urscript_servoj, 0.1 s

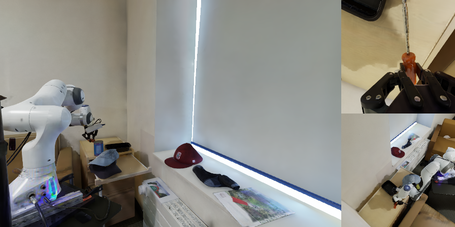R joints 40 61 -3 -69 -1 151 -37, 667 513 85, 31 17 -93, -93 27 -26, 32. Camera -386 -825 539, 88 46 -12, 46 -89 3
servoj([0.7060, 1.0693, -0.0544, -1.2046, -0.0126, 2.6364, -0.6516])
rq_move(164)

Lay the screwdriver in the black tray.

servoj([0.6965, 1.0721, -0.0473, -1.1960, -0.0137, 2.6323, -0.6644])
rq_move(255)
